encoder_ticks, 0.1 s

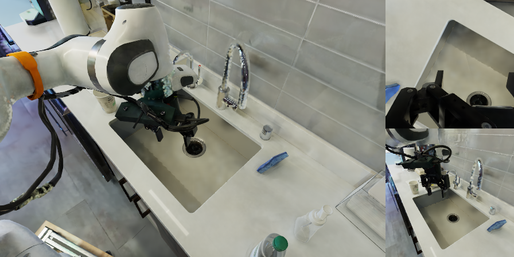R joints -8 -25 -4 -133 -15 106 -9, 389 -138 256, -10 -20 -98, -5 98 -19, 81. Camera 71 -327 762, 58 24 -77, 39 -92 0
1962,1763,2004,529,1878,3251,1943,81

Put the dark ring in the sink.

1984,1817,2014,576,1900,3264,1931,82
